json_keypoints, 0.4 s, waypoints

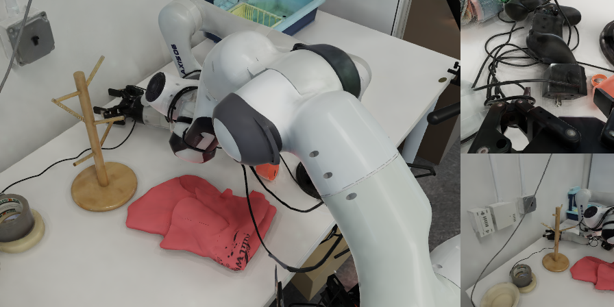R 662 -264 62, -9 -65 -75, -99 10 4, 87. Camera -79 414 974, 55 -47 -69, -65 -76 0
{"arm": {"points": [673.7, -186.1, 152.1, 715.8, -269.6, 59.6, 609.0, -258.9, 63.8]}}

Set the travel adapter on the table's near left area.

{"arm": {"points": [661.9, -215.1, 115.8, 704.5, -298.2, 23.2, 597.5, -290.3, 29.2]}}
